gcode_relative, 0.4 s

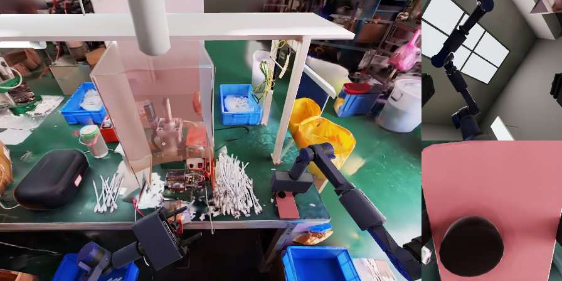R 582 -336 13, 10 0 -100, -8 -100 0, 77. L 362 55 219, 26 -89 37, 56 46 69, 82. Base. Camera 86 0 793, 74 -2 -67, -2 -100 0

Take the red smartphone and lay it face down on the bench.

T1 G91 G1 X0.8 Y0.9 Z0.2 A0.1 B-0.2 C0.4 S82.0
